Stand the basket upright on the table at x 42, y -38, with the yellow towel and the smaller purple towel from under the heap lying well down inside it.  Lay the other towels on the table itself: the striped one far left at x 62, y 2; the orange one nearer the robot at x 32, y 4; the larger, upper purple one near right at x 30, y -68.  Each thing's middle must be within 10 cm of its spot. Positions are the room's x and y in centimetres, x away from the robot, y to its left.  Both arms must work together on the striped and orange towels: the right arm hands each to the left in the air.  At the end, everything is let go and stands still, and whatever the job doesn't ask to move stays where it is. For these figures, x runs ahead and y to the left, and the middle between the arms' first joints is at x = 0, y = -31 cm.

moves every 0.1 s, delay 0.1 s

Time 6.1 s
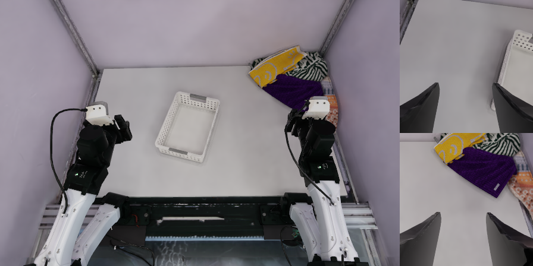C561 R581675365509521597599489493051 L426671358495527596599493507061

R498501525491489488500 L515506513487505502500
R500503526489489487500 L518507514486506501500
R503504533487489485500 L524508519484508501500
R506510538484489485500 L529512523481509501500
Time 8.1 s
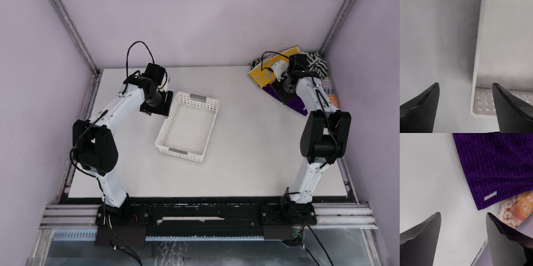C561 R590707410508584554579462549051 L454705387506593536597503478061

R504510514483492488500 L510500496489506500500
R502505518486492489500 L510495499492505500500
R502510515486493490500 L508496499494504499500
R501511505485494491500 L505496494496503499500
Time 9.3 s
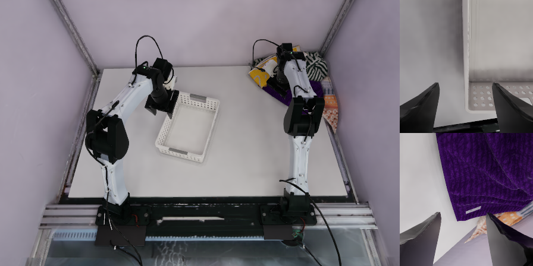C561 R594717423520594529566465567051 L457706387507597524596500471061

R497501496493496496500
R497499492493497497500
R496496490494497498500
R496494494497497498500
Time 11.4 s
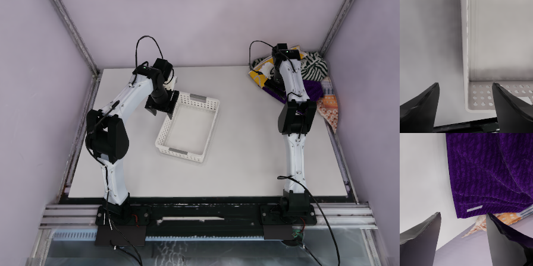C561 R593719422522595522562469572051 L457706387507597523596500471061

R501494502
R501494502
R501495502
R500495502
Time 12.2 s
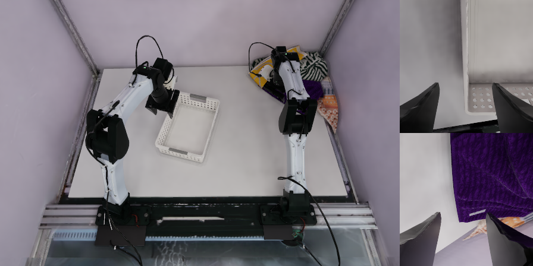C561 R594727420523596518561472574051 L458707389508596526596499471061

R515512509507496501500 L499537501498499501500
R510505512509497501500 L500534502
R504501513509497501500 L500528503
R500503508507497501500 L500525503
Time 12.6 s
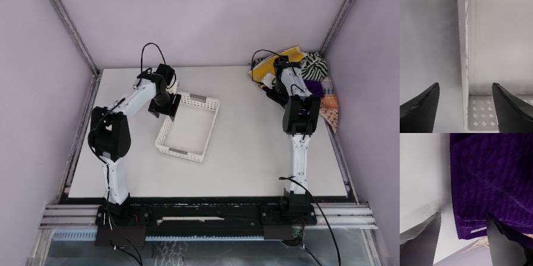C561 R599734421523595519560470575051 L459715390508597524596500471061

R499502505505498501500 L500523500
R498503505504498502500 L499521498
R497506504503498502500 L499518497
R497509502502498502500 L498517496
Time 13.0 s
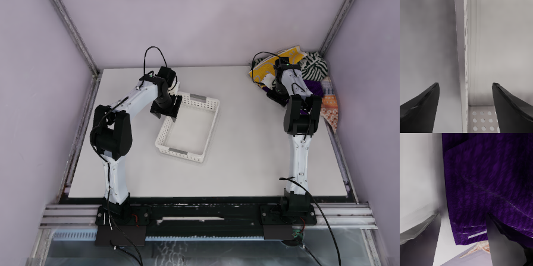C561 R599735422524594523559467574050 L459720392508596526596499471061

R497512501 L498518495497499501500
R496515501 L497518494497499501500
R496518501 L497518494496499501500
R496518500 L497515493497499501500
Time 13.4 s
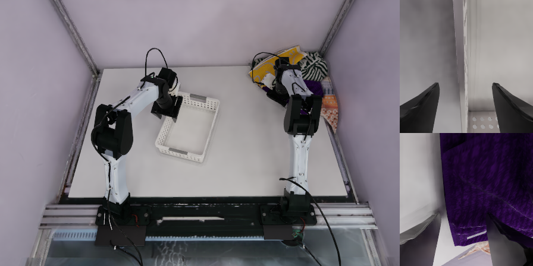C561 R599735422524594524558466574050 L460722393509596526596499471061

R496517500 L497513493497500501500
R497517500 L497510493497499501500
R496517500 L497509492497499501500
R497517500 L497509492497499501500
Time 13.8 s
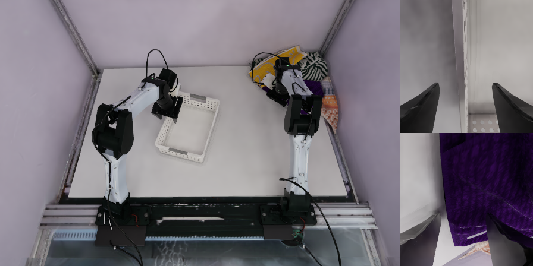C561 R600735423524594525558466574050 L460723393509596526596499471061

R496518499 L497509492497500501500
R496518499 L497508493497499501500
R496518499 L498505495
R496518499 L499502498
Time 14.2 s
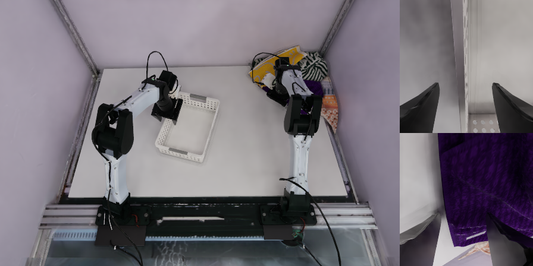C561 R600735423524594525558466574050 L459725392508597524596500471061

R496518499 L499501498
R496518499
R496518499
R496518499499499502460 L499500500500500500460
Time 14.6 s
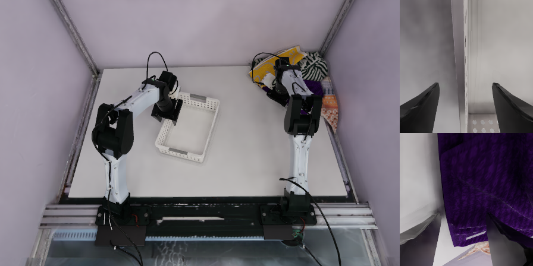C561 R600735423524594525558465574050 L459725391508597524596499472061

R496518499499499502460 L500500500500500500460
R496517497499499502461 L500500500500500500460
R496518495498499503484 L500500500500500500478
R496518495498499503489 L500500500500500500482
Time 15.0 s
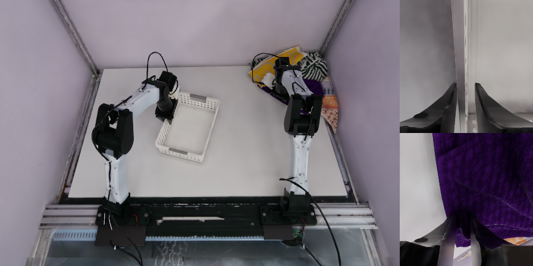C561 R600735424524593527558464573010 L459725391508597524596499472013

R496518495497499503492 L499500500500501501494
R495518495497499503492 L497500500500501502495
R495518495497499503492 L497500500500501502495
R495518495497499503492 L497500500
R495518495497499503492 L497500500
R495518495497499503492 L497500500
R495518495497499503492 L497500500
R496518495497499503492 L497500500
R496518495497499503492 L497500500
R496518495497499503492 L497500500
R495518495497499503492 L497500500
R495518495497499503492 L497500500
R495518495497499503492 L497500500
R495518495497499503492 L497500500
R495518495497499503492 L497500500
R496518495497499503492 L497500500
R496518495497499503492 L498500500
R496518495497499503492 L498500500
R495518495497499503492 L498500501
R495518495497499503492 L498500501
R495518495497499503492 L498500501
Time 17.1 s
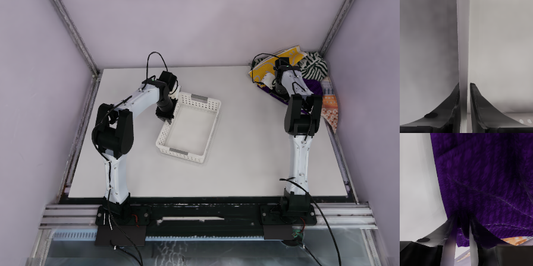C561 R600735424525593528558463573009 L460725391510597523596497472006

R495518495497499503492 L498500501
R495518495497499503492 L498500501
R495518495497499503492
R496518495497499503492
R496518495497499503492
R494508493497499503492 L501489501500499501495
R491497490497499503492 L503479501500498500495
R489482487498500502492 L513465501500496498495
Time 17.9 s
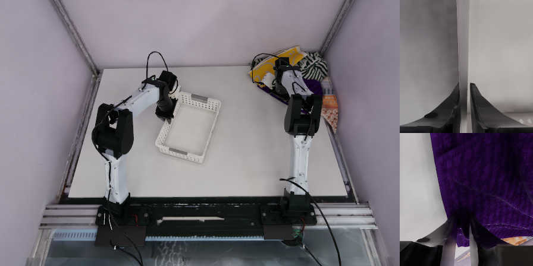C561 R600735424525593528558463573009 L460724392508597524596499471006

R488467483 L525457497498493494495
R487457478499500501492 L544466494497492490495
R485449476 L559478491497491486496
R483445477502500500492 L572488489497491483496
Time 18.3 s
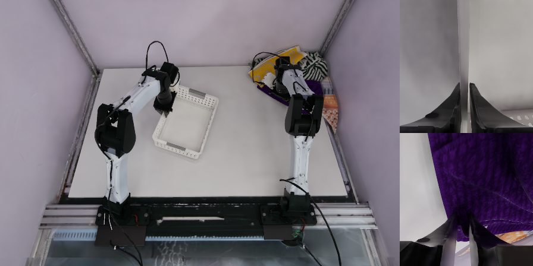C561 R599730420524593526558465574009 L460715394498597526596509472005

R482448472 L576495489496490481496
R481454466502501499492 L576496493497489480496
R483461463 L570495496498488480496
R483462460 L559500497498489481496
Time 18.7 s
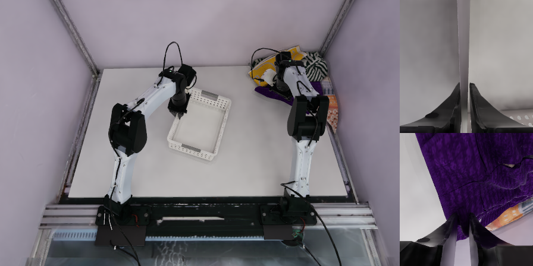C561 R595720415524593528557463574009 L473718393499597524596507473005

R485462459502501498492 L551506497498490482496
R487466458502501498492 L543509497497492483496
R488470455503500498492 L539513499497493483496
R490475455504499498492 L538518500498494484496
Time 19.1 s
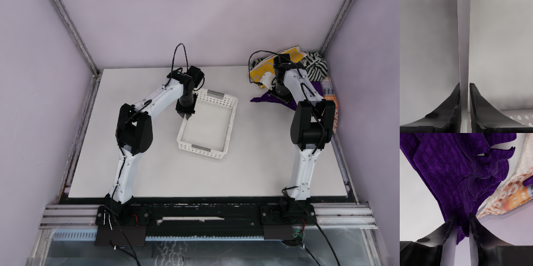C561 R591711402524593528556463574009 L481720393502597524597504477006

R491481456504499498492 L537520500498494485496
R494489458504496498492 L534516498498495486495
R496496460505493498492 L531513497498495487495
R498501462504492499492 L528510496498495488495
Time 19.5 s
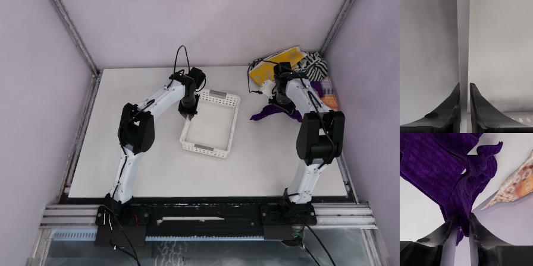C561 R589710387524593529553462576009 L483723394505597524597501477006

R498506464504489499492 L527509496498495489495
R498508468505488500492 L527509496498494489495
R497510472504488500492 L527509496498494489495
R497513471503488500492 L525508496498495489495
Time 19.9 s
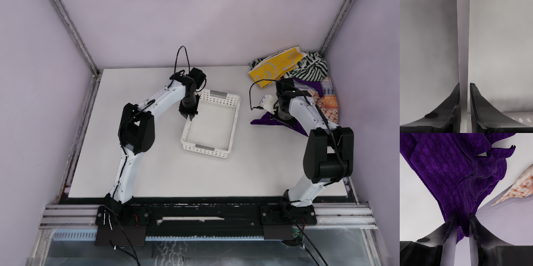C561 R589714376522592531547462579009 L484724394506597524598500478006

R498515473504487500492 L519505497498496491495
R498515476503489501492 L512501499498497493495
R498517475503489501492 L507499499498497495495
R498519477504488501492 L506499499498498496495
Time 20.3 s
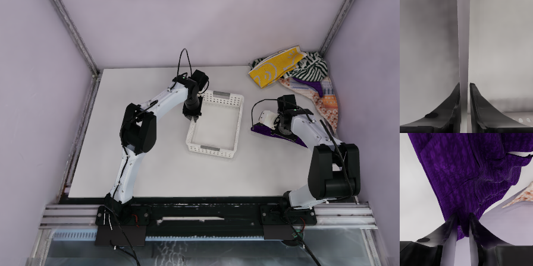C561 R589720365519592534538461584009 L488726393510597524598495480006

R498518480503490501492 L506499499498498496495
R498517480502490501492 L505499499499498496495
R498513486503491501492 L505499499499498496495
R498514485503492501492 L505499499498498496495
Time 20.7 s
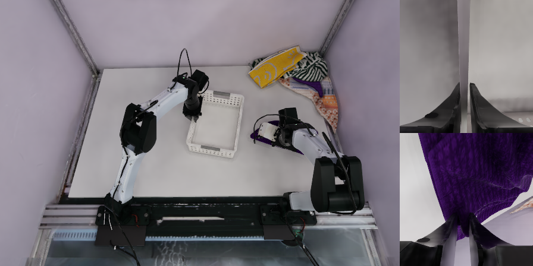C561 R589725358516592536531461586009 L488726393510597524598495481006

R498513485502493501492 L505499499498498496495
R498508491502495501492 L505499499499498496495
R498507493502495501492 L505499499499498496495
R498507493501496501492 L505499499499498496495
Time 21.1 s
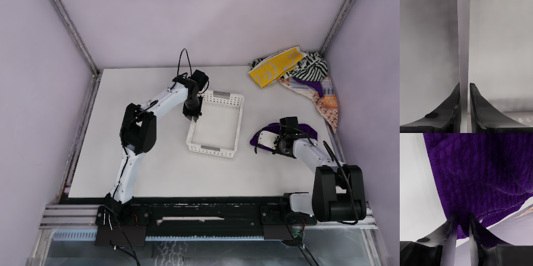C561 R589729354514591538526460588009 L488726393510597524598495481006

R498507491501496501492 L505499499498498496495
R498507491501496501492 L505499499498498496495
R499507491501496501492 L505499499499498496495
R499507491500496501492 L505499499499498496495
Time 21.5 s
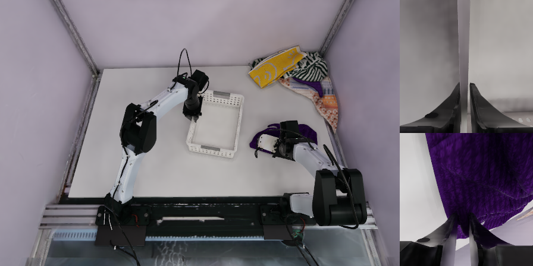C561 R589731352513591539524459588009 L488726393510597524598495481006

R499507492500497501492 L505499499498498496495
R498505494 L505499499498498496495
R498504495 L505499499498498496495
R498502496 L505499499499498496495
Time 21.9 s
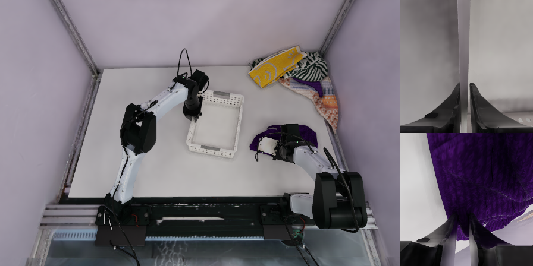C561 R589732351512591540522459588009 L488726393510597524598494481006

R498502496 L505499499499498496495
R498502496 L505499499498498496495
R498503496 L505499499498498496495
R499502496 L505499499499498496495
R499502497 L505499499499498496495
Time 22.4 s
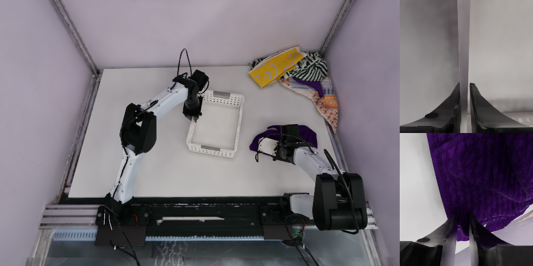C561 R589733350512591540522458588009 L488726393510597524598494481006

L505499499499498496495
L505499499498498496495
L505499499498498496495
L505499499498498496495
L505499499499498496495
R500501499499500500532 L505499499499498496540
R500500500499500500532 L504499499498498496540
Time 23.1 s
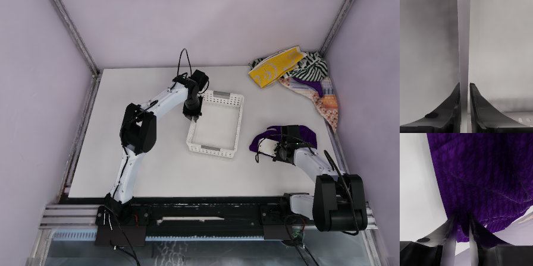C561 R589733350511591540522458588010 L489726393510597524598494481008

R500500500499500500528 L504498499498499496539
L503493498499500497508
L502489499500500497505
L501489500
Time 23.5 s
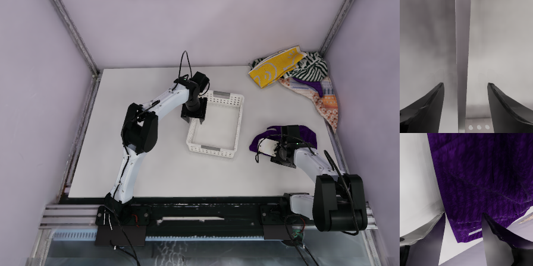C561 R589733350510591540522459588040 L489728393510597523598494483049

L501489500
L500489500
L500489500
L500490500
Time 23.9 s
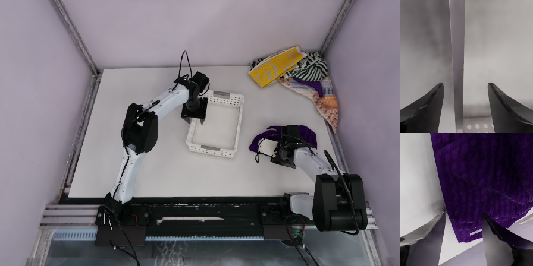C561 R589733349510592539522460589040 L490728393512597522598492483050

R500488500 L498479498
R499476498 L497469496
R499458496 L493454492
R498444495 L491442489
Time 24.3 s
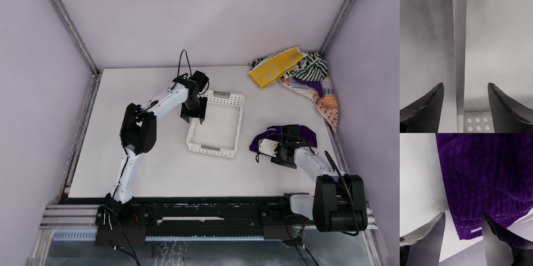C561 R589729349510592539522460589040 L489723391512597522598492483050

R496441504503502501500 L485443486502498495500
R495446512502503503500 L480449484502497490500
R494464523501505506500 L477465484501495487500
R493479531502506508500 L473481487499493486500
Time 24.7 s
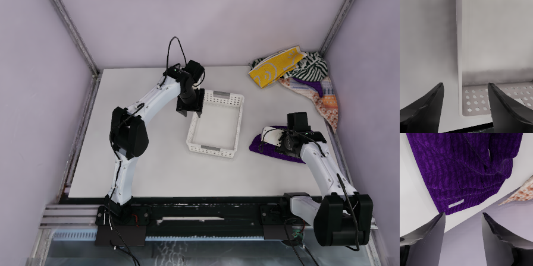C561 R588712354510589544523455586040 L486706387518595526598486482050

R492490537503507509500 L477491495500492484500
R493495527503506508500 L489501501500495488500
R493490534507506508500 L491500501502496487500
R493487541510507509500 L492496501503496485500
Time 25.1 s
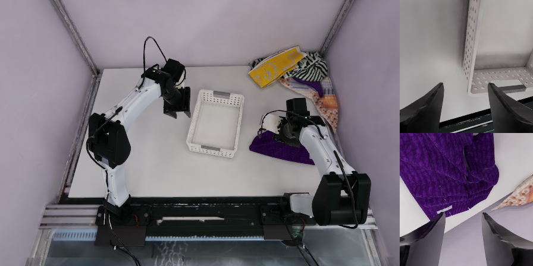C561 R586710362506590542528458586040 L478700383528592527596474490050

R493484551511507509500 L486494498503494483500
R494486542510506508500 L488492502503495487500
R494487543511506508500 L489490504505495486500
R493487544511507509500 L490492503504496485500
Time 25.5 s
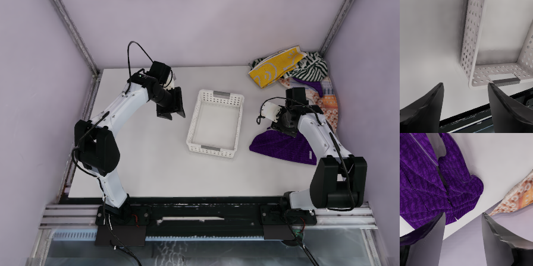C561 R585708373504589546534456583040 L473697381537588530593463494050

R492486552512508510500 L486496497502495483500
R493487543511507508500 L488496501502496487500
R493489543511507509500 L490493502504496486500
R492490544511507509500 L491492501504496485500
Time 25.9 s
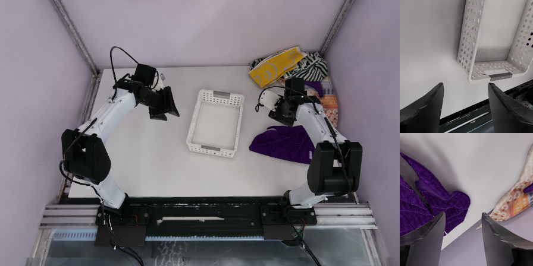C561 R584707384501586551541453578040 L468694379546582535587451498050

R490490554512507510500 L486493498503495483500
R492491543511506509500 L488494501502496486500
R490493543511506509500 L489492502503496485500
R489493545512507510500 L490492500503497484500
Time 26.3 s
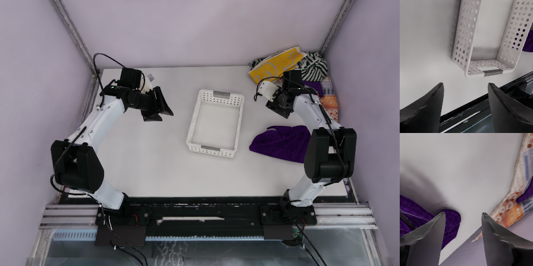C561 R582707395498584554547453575040 L463691377553575539581442502050

R487494554513508510500 L485494496503496483500
R489494544511506509500 L489495499503497487500
R488496543511506509500 L490492500504498486500
R486497545512506510500 L490491500504498485500
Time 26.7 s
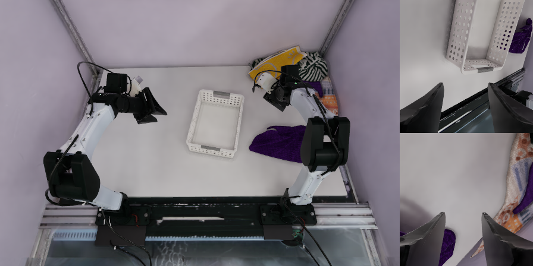C561 R581710405497581558554452569040 L458688375559568544573432505050

R483498554513507510500 L484492497503497482500
R485498543512505509500 L487495498502497486500
R482499542512505509500 L489492498503498485500
R480499543513505509500 L489491498503498484500
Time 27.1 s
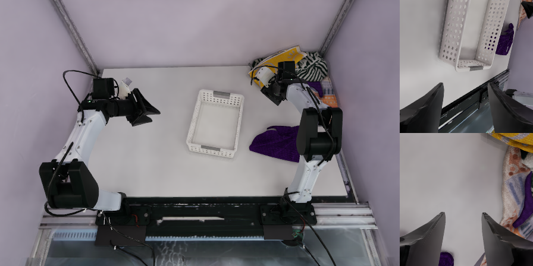C561 R580713416496578563560452564040 L453685373565559549564423508050

R477500553514505510500 L484491496503497482500
R479499543512504509500 L487493498503498486500
R480500542512504509500 L488491497504498485500
R481497541512505509500 L489490496504499485500
